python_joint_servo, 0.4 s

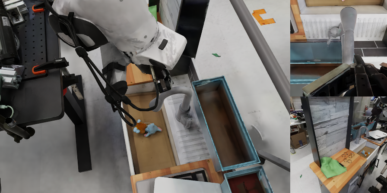R joints -41 39 17 -111 -4 167 -28, 647 -269 400, 36 -1 -93, -4 100 -3, 0. Camera 543 -573 941, 6 45 -89, 99 -16 -1
arm.servo_j([-0.712, 0.676, 0.298, -1.933, -0.065, 2.922, -0.494])
arm.gripper.move(0.000)

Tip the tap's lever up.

arm.servo_j([-0.728, 0.740, 0.259, -1.795, -0.079, 2.861, -0.535])
arm.gripper.move(0.040)
